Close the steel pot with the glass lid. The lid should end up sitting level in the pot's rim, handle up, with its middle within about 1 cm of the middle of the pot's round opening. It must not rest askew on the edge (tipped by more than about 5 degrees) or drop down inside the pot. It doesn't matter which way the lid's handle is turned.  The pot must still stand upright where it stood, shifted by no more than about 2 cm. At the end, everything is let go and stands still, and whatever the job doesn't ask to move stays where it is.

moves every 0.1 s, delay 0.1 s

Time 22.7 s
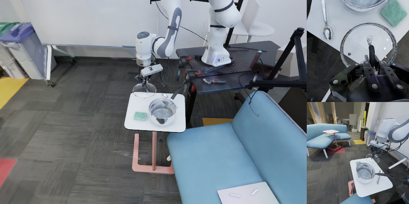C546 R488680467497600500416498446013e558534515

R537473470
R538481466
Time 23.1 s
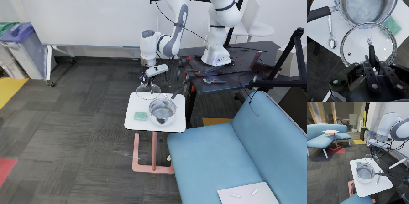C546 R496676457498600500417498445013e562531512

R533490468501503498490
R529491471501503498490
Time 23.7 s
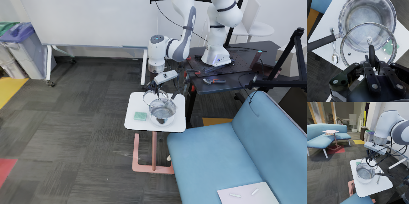C546 R507676443498600500417498444013e566531506

R509492489501503499490
R507492491501503499490
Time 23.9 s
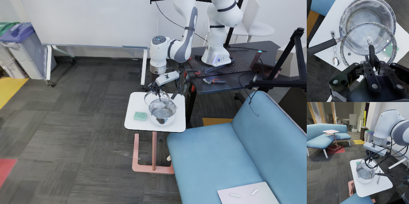C546 R510676440498600500417498445013e566531504

R506493492
R506493492
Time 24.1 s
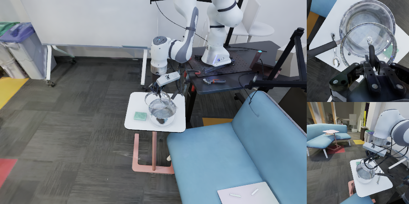C546 R511676439498600500417498445013e567531504

R507494492
R506494491
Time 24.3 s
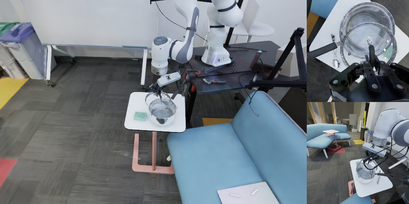C546 R511676438498600500417498445013e567531503

R505494494
R503494496
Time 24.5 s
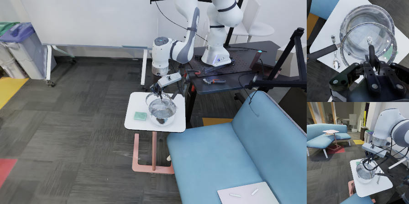C546 R512676437498600499416498445013e567531503

R502494499
R501494500
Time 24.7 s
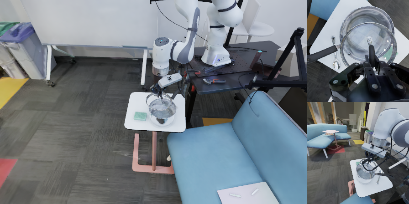C546 R512676436498600499416498445013e567531502

R501494500
R501494500
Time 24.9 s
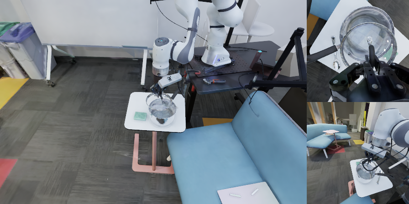C546 R512676436498600500416498445013e567531502

R501494499
R501495499
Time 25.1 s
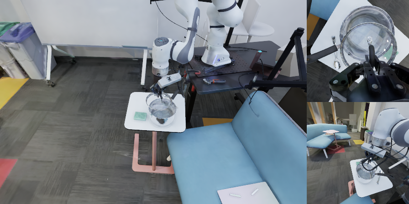C546 R512675436498600500416499446013e567531502

R502496499
R502497501
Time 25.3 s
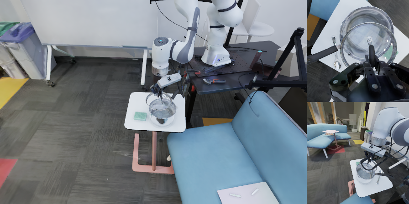C546 R512675435499600501415499447013e567531502

R501497502
R501498502
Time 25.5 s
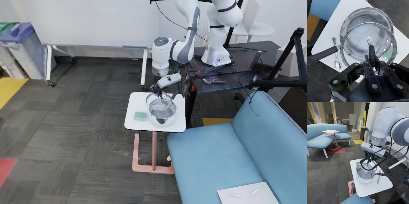C546 R512675435499600501415500447013e567531502

R501498502
R501498502
R501498502
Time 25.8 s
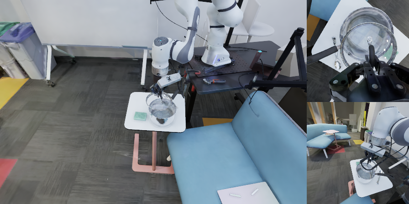C546 R512675435499600501415500447013e567531503

R502498501
R502499501
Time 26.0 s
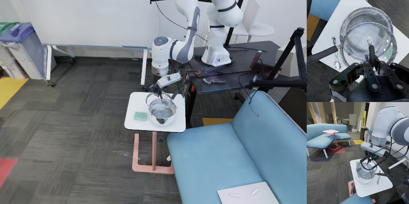C546 R512674435499600501415500447013e567531503

R502500501
R502500502
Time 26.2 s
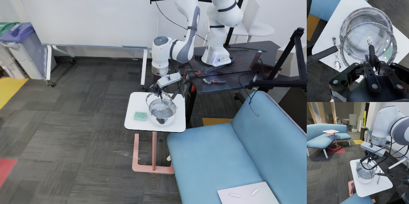C546 R512674435499600501415500447013e568531503

R501501502
hold
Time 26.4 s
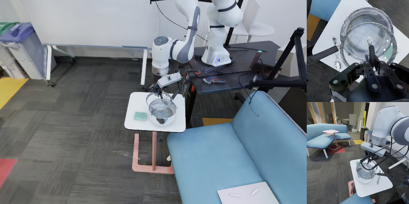C546 R513674435499600501415500447013e568531503

hold
hold
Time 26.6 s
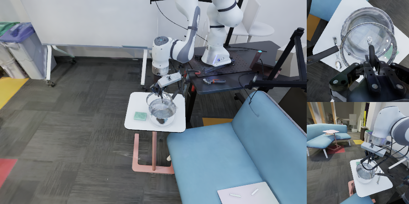C546 R513674436499600501415500447013e568531503

hold
R504502491
R509504485
R510506482
R510509481
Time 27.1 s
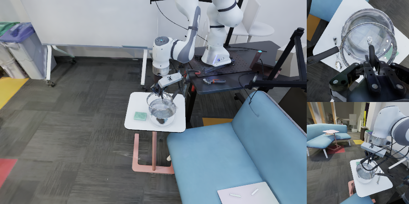C546 R514674435499600501416500446013e568531502

R508511482
R505513483
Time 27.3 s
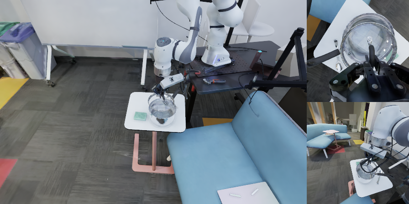C546 R516674433499600501416500446013e569531502

R503515485
R500515485
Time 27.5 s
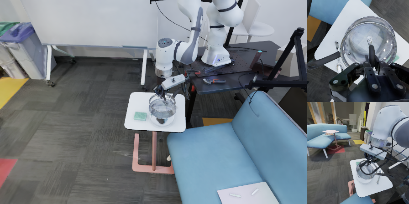C546 R518675431500600501416500445013e569531501

R497514486
R495515487
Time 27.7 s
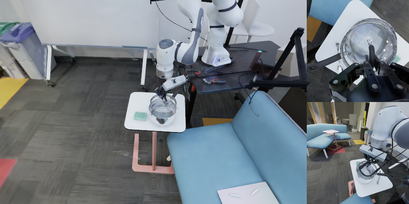C546 R519676431500600501416501446013e569531500

R493516488
R493516489
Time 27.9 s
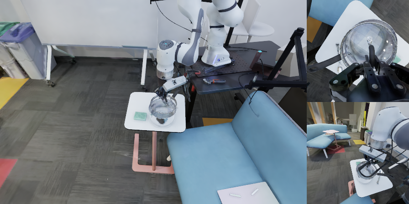C546 R520676430500600501416501446013e569532500

R492515489
R492513490
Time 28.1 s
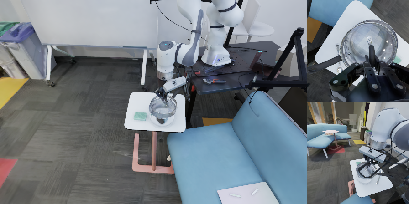C546 R520677430501600501416501446013e568532499

R492511490
R492509490
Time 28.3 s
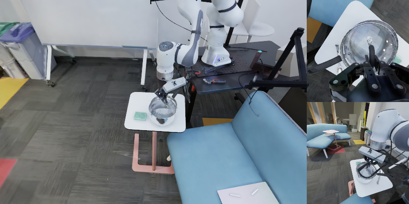C546 R520678430501600501416501446013e568533499

R492509491
R492509491
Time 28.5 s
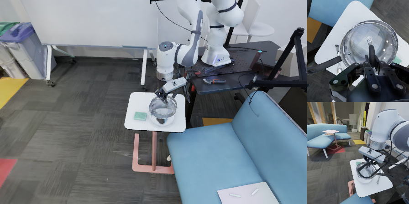C546 R519678429501600501416501446013e568533499

R493509492
R495507495
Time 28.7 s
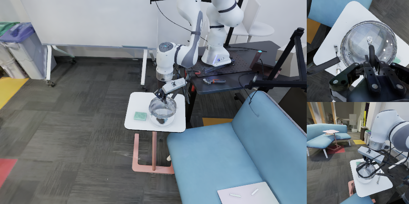C546 R519679428500600501415500447013e567534498

R496504498
R498501500
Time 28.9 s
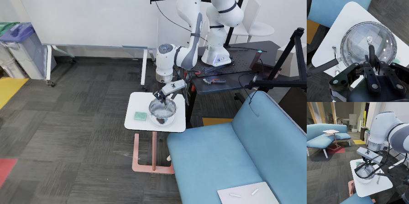C546 R518680427500600500415500447013e567535497

R499499501
R500498501
